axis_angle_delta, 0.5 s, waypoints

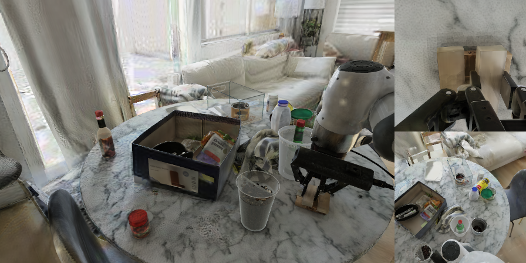R 344 -12 38, 12 -3 -99, 93 36 11, 26. Camera 120 519 491, 71 -53 -46, -62 -79 -3

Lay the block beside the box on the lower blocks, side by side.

position: 1.2 0.7 0.1; rotation: 0.08 -0.80 0.59 1.2; gripper: 0.0
